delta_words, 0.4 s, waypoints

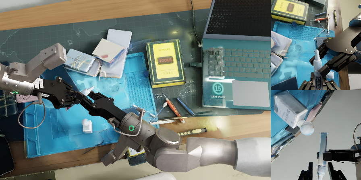R -135 831 269, -79 17 59, -50 -74 -45, 34. L -162 840 264, 71 70 -2, 22 -25 -94, 15. Camera 969, 0 95 32, 100 0 0

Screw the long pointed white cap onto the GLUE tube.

R right 4 up 7 away 6 tipnear 3 ccw 14 tipright 8 open 1 L right 0 tipaway 0 close 15
